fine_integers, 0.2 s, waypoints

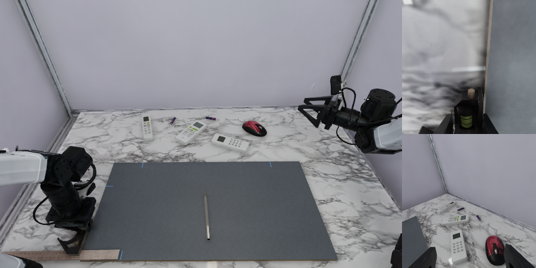R 453 -301 211, 60 80 1, 79 -59 -19, 68. L 184 352 24, 0 -1 -100, -3 -100 1, 27. Camera -186 36 656, 76 -2 -65, -3 -100 -1
45309,-30052,21101,-16825,-6470,-15390,6758,18360,35195,2373,31336,-539,-68,2730

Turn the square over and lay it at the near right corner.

45316,-30054,21095,-16836,-6463,-15387,6788,18463,35567,4717,31417,-586,-48,0
